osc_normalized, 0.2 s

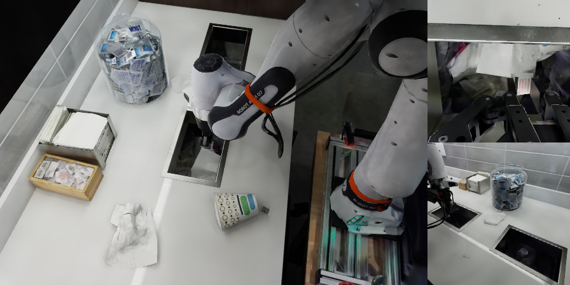R 480 -67 18, 1 0 -100, -8 100 0, 24. Camera 320 493 905, 13 -53 -84, -97 -24 0

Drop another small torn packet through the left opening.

[0.036, 0.003, -0.008, 0.000, 0.003, 0.013, 0.70]
